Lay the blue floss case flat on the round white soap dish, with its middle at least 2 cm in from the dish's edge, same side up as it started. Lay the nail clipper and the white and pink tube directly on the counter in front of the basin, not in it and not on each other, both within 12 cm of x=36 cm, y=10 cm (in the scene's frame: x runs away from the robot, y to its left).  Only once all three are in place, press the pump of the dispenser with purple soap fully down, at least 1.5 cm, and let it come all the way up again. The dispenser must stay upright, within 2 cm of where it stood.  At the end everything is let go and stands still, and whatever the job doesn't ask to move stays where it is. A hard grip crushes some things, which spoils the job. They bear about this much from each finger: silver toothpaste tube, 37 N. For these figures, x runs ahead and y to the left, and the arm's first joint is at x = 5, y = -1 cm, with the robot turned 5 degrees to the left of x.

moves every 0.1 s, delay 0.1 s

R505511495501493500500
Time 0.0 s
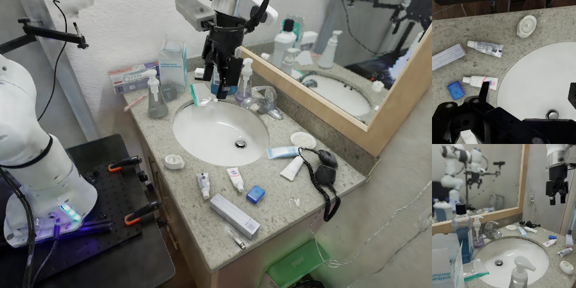C544 R499578375479597491463500593088e405484339

R510522490502487499500
R516535484504477498500
R520544479505470497500
R521546477505465497500
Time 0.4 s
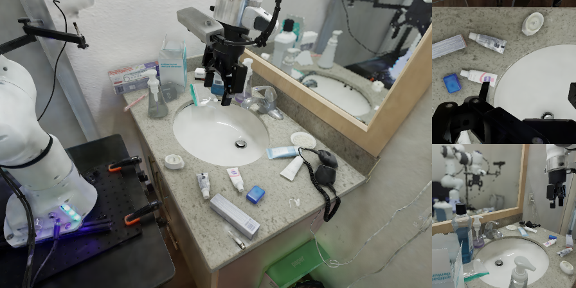C544 R501583374480598491453499588088e406484339

R520544477505463497500
R519541478505462497490
R518538480506462496489
R518537480506462496485
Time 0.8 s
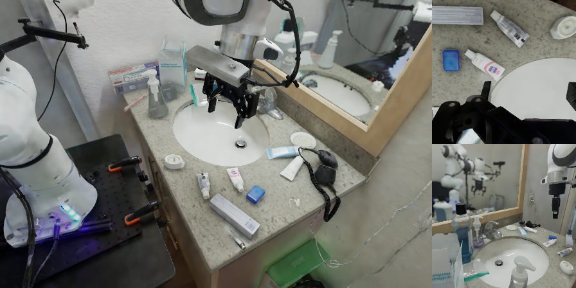C544 R507596368486599491426495567085e410485340

R517537480506462496492
R517538480505461496487
R517540481505461496492
R517542482505462496487
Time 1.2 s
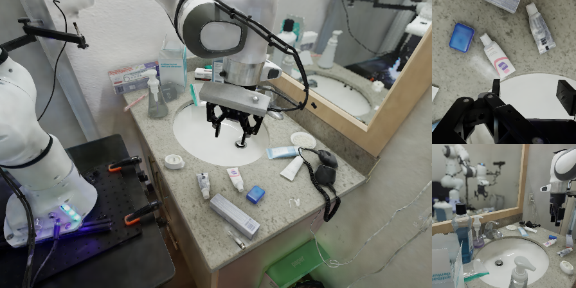C544 R512609362493600494404495529064e415486341

R517544482506463496492
R515542485506468497493
R513539488506473498500
R511532491504480498500
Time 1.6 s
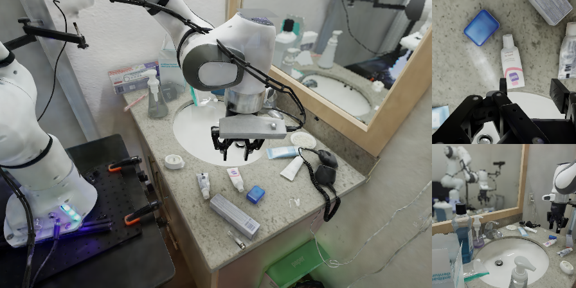C544 R516622357498600497400497493053e422487343

R510526493504484498500
R507516496503490498500
R505507497502495499500
R504501499502498499500
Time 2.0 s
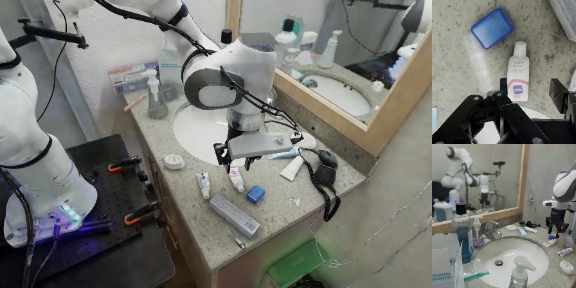C544 R518630355499600499402498478052e428489345

R504498500
R504498500
R504498500
R503498499
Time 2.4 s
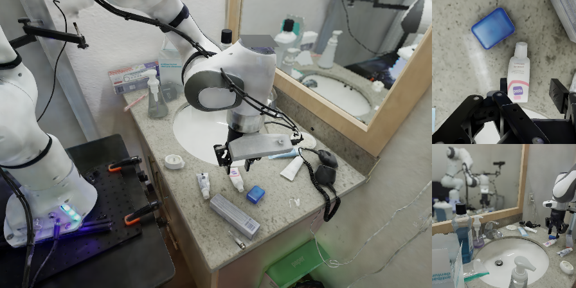C544 R518630355499600499403499477052e429490345

R502498499
hold
hold
hold
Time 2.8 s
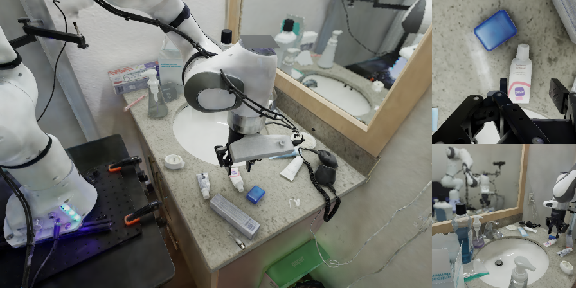C544 R519630355499600500403499477052e429490345

hold
R500509503
R500517504500501500500
R500522505
R499526503
R499525502
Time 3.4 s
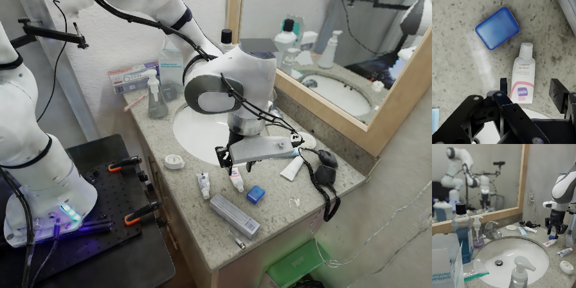C544 R519632356500600501403500477052e431490346

R499522501
R499518500
R499516500
R500515500
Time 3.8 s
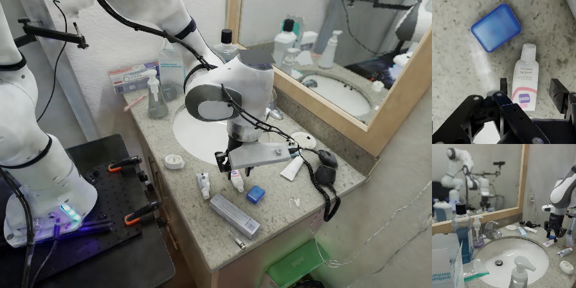C544 R519637356500600500403500478052e434492348

R500514500
R500512500
R500511500
R500509500
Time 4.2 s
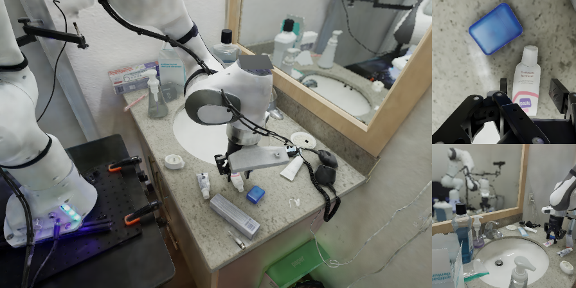C544 R519640356500600500403500478052e436493348

R500508500
R500507500
R500506501
R500505501
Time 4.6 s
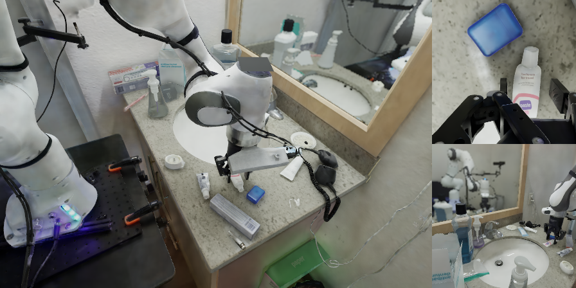C544 R519641356500600500403500478052e437493349

R500505501
R500505500
R500504500
R501502500
hold
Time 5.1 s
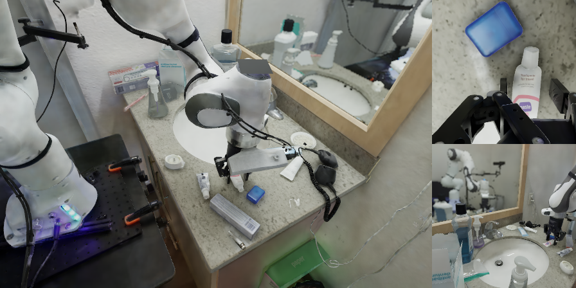C544 R519642356500600500403500477052e438494349

hold
hold
hold
hold
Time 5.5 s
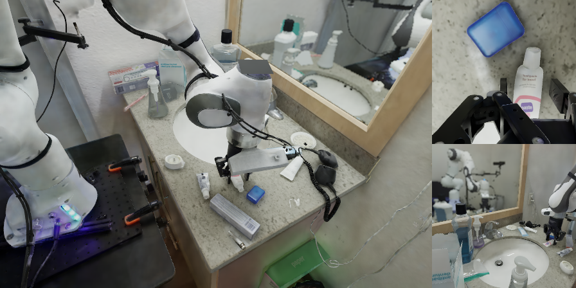C544 R519642356500600500403500477052e438494349

hold
R499500500500500500460
R499501500500500500460
R499501500500501500460
R499501500500500500462
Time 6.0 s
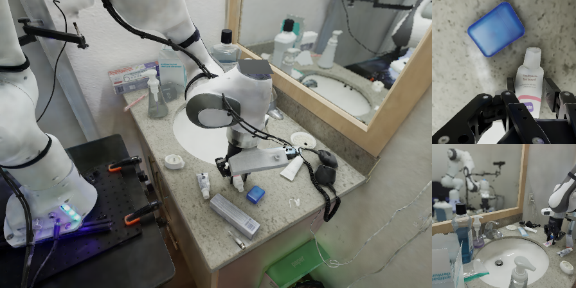C544 R519642356500600500403500477033e438494349

R499500500500500500472
R499500500500500500476
R499491500500500500476
R499482500500500500476
R496470502
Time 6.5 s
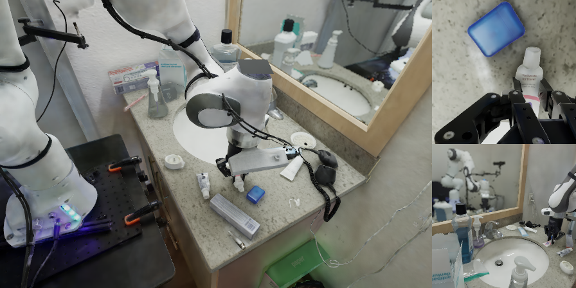C544 R520642356500600500403500478025e437494349

R493459503
R481456510
R470457516499499501490
R451466527498498501490
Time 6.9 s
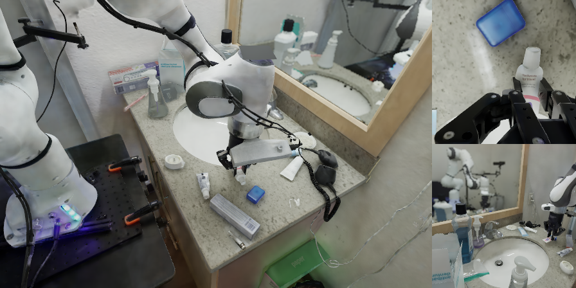C544 R519634358500600501403501477025e432491347

R436475536498496501490
R426484541498496500490
R421490543499495500490
R421493542499495499490
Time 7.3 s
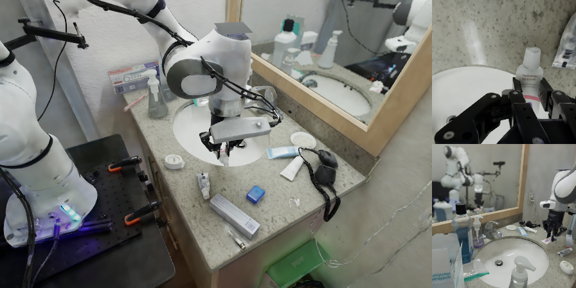C544 R505628370499600501404499472025e420487345

R423495541499495499490
R426495540499495498490
R428496540499495497490
R430497540500495497490
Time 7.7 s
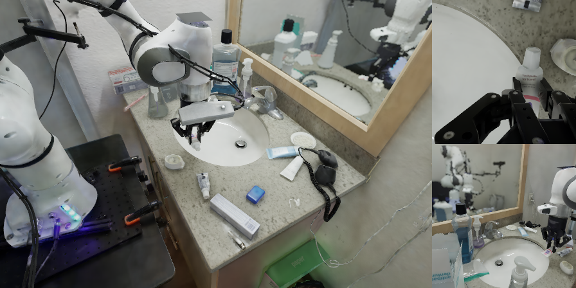C544 R484628385497600500406497465025e409485343

R431499540500496497490
R438503536501497497490
R444507533501498498490
R456515525
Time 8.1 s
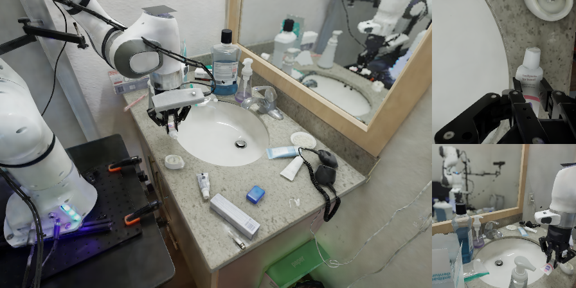C544 R465630398498600499409498459025e403484342

R466521519
R478525511
R487527505
R493525502
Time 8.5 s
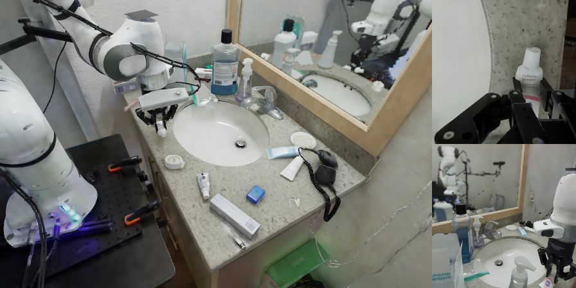C544 R456635404499600500410499457025e404484345

R495521501
R496516501
R497512502
R498507502
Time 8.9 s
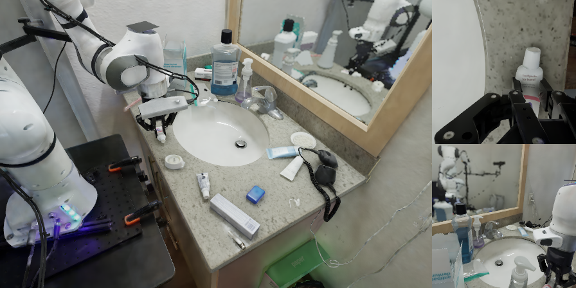C544 R454641404499600500409499458025e409485350

R499504502
R499502502
R499502502
R499502502
R499502502
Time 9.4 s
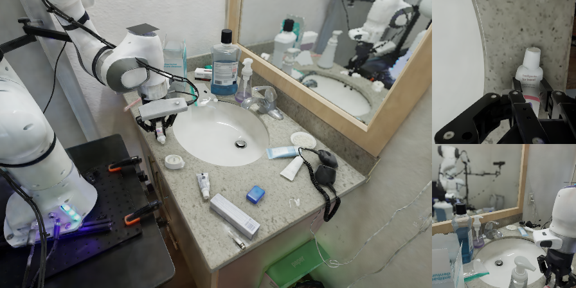C544 R454642404499600500409499458025e410485351

R498502501
R498502501
R498502500
R498502500
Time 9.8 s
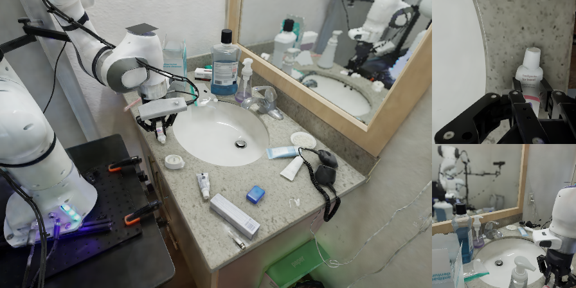C544 R455642405500600500409500459025e410485352

R498502499
R498502499
R498502499
R498501499500500500523
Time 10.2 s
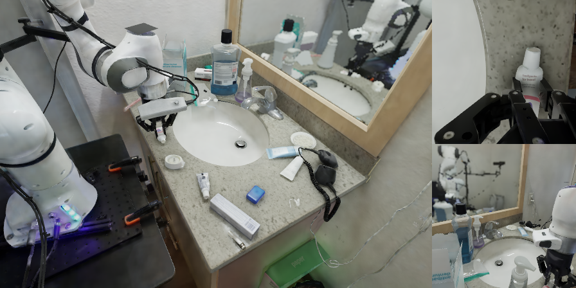C544 R455642405500600500409500459025e410486352

R498500499500500500523
R498499498500500500523
R500497498500500500514
R502482498
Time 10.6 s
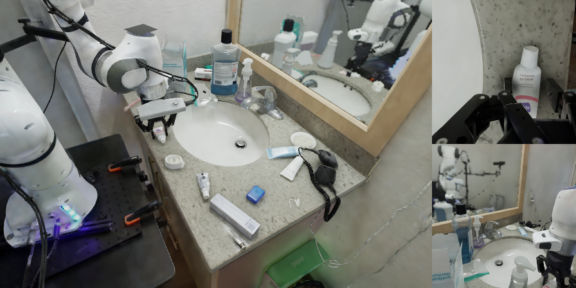C544 R453643405499600500409499459045e410486352

R503467498
R506455495500504499500
R510445492500507500500
R521446482501511500500
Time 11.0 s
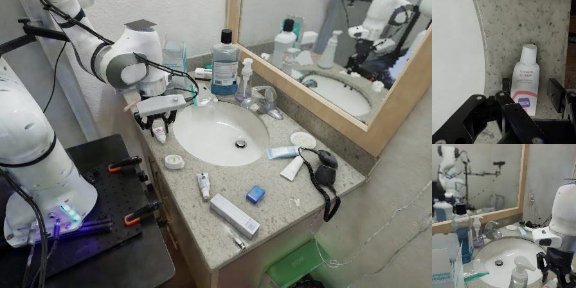C544 R454638405500600499408499460048e407485349

R530450473501514500500
R544461461501519500500
R554470452501523501500
R561479447500526501500
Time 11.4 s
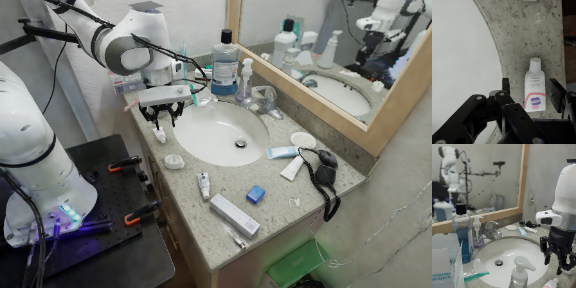C544 R463627399501600500403501474048e399484340

R564486445500528501500
R565490445499530501505
R565493446499531502505
R566495447499532502507
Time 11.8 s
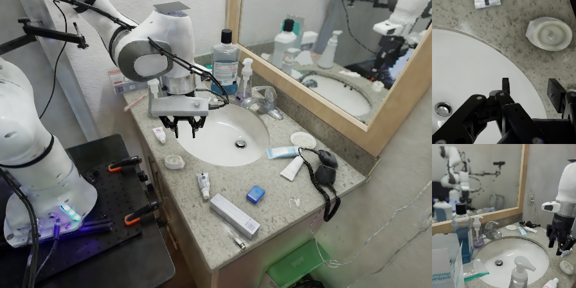C544 R482624383502600502400502503050e402484338

R567495448499532503500
R568496448499531503500
R568496448499531503500
R567497449499529503500
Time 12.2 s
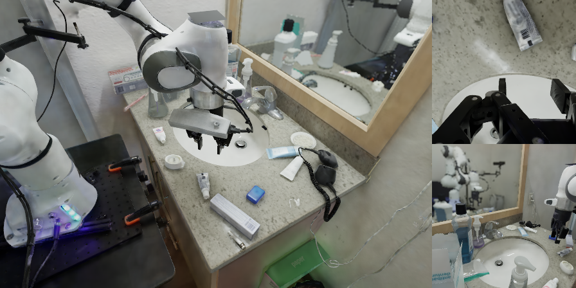C544 R501624367503600501407502536055e412485341

R566498450499527503500
R560501455500524503505
R554503461501521503505
R544507469502517503500
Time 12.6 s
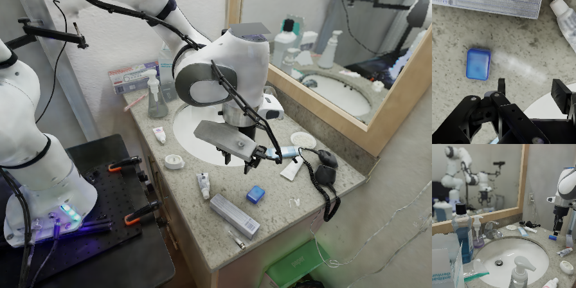C544 R519625352503600499419503559058e424488343

R536509476502513503500
R527510483502510503500
R520509488502508503500
R513503493503505502500
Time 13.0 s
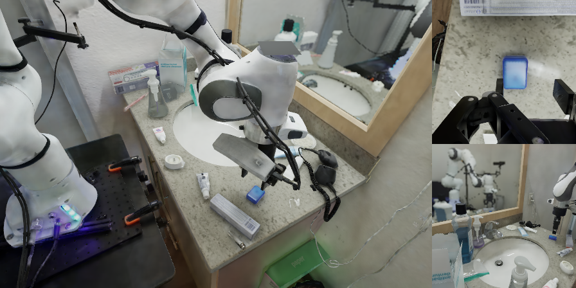C544 R529630345502600498428503569060e435492344

R508498496503503502500
R505493498503502501500
R504490498503501501500
R503489498503501501500
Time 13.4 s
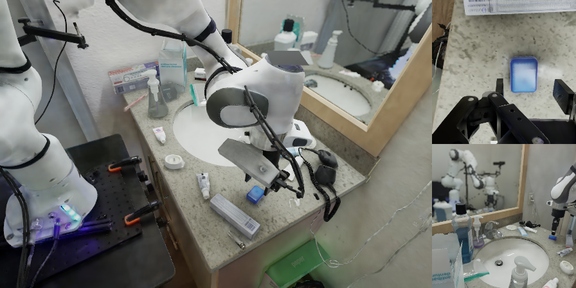C544 R531633344501600498429502571060e439494345

R502489498503501501500
R500490498
R499492499
R498494500
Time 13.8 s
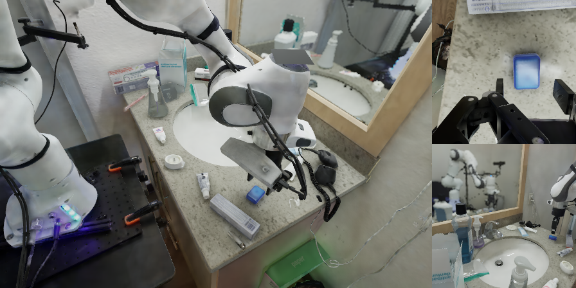C544 R532631343500600499431501572060e439494345

R497496501
R497497501
R497499501
R498500500
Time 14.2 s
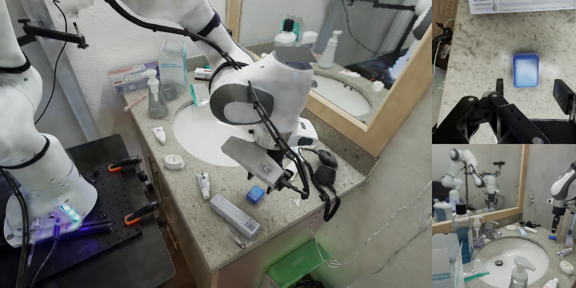C544 R532630343500600500430500571060e438494344

R498501500
R498501500
R498501500
R498501500
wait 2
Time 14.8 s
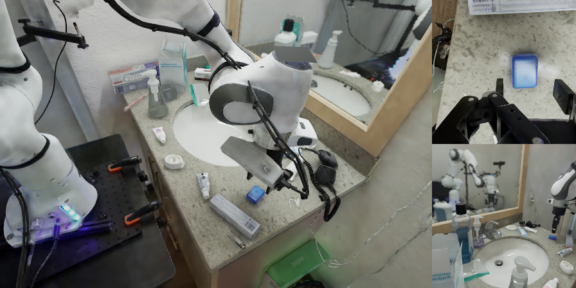C544 R532630343499600500430499571060e438493344

hold
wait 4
R500510501500498499500
R500517501500496499500
R500521502500495499500
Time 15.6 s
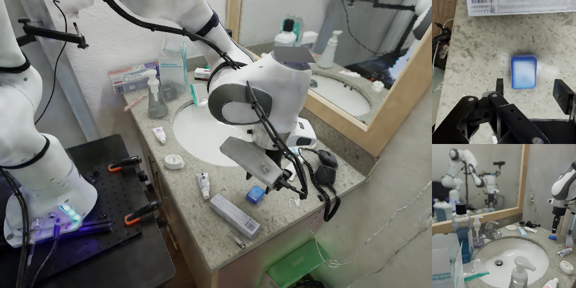C544 R531630343500600500429499571060e438493344

R502523501500496500500
R504523501
R505521500
R506519500
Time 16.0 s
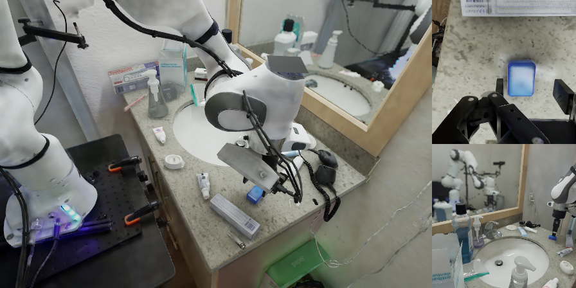C544 R530635344499600501427499568060e440494345

R506517500
R507516500
R507515500
R507513500
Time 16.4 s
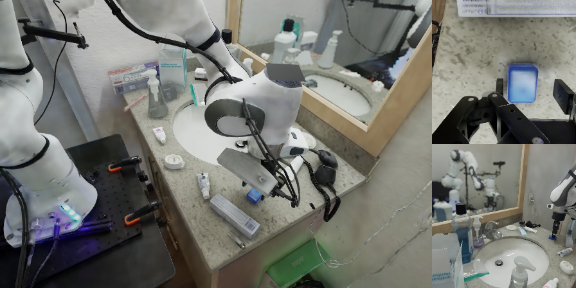C544 R530638344499600501427499568060e442496345

R507512500
R507510501
R507509501
R507508501
